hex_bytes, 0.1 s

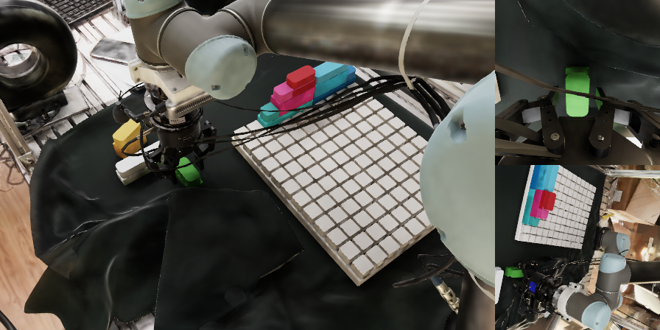R -110 689 499, 1 100 0, -80 1 -60, 56. Camera 716, 1 80 60, 100 -2 0

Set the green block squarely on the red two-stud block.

80480180C8008008005AD
